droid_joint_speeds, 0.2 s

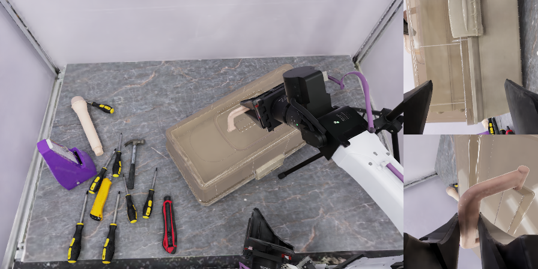R joints 24 90 84 -34 1 84, 399 -83 258, 70 31 -64, -54 -35 -76, 20. L joints -94 119 56 45 -75 70, 150 -93 123, 95 -30 -9, -10 -2 -99, 82. Camera 28 37 842, 45 0 -89, -3 -100 -1

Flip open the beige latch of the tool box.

[0.00, -0.01, 0.00, 0.01, 0.00, 0.00, 1.00, 0.10, 0.23, 0.37, -0.05, 0.09, 0.09, 0.07]
